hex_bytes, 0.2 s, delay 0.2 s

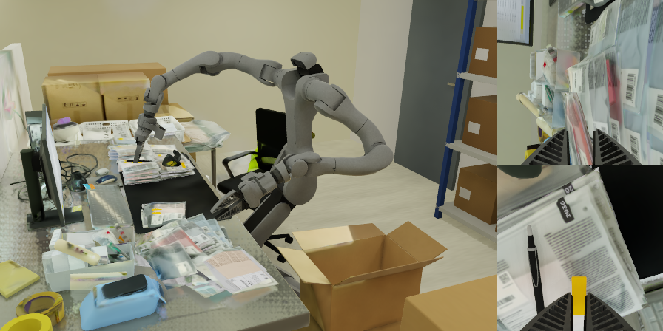R -557 730 2081, -34 94 0, -1 0 -100, 12. L -114 705 1431, -85 44 -31, 39 90 21, 25. Base. Camera 841, 0 34 94, 100 0 0

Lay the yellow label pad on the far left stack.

7F07EA83B8007F7805FFF800800800800800800C97800800800
